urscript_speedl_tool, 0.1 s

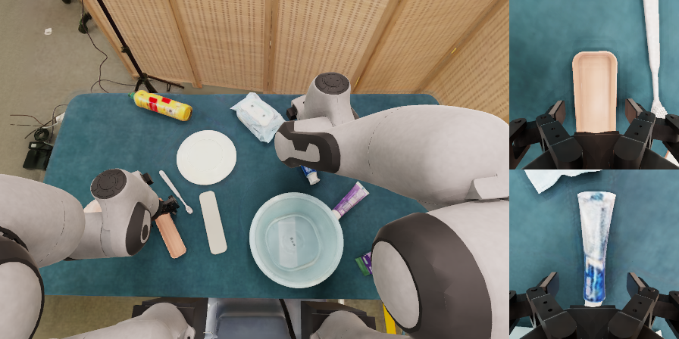R 152 783 369, 0 100 0, 91 0 40, 78. L -298 844 173, 0 100 -1, 86 1 51, 70. Camera 871, -1 93 37, 100 1 0

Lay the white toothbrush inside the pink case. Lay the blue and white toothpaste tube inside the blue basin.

speedl(in_tool([0.000, 0.000, 0.000, 0.00, 0.00, 0.00]), a=5) # right
rq_move(20) # right
speedl(in_tool([-0.001, 0.002, -0.028, 0.00, 0.00, 0.00]), a=5) # left
rq_move(35) # left
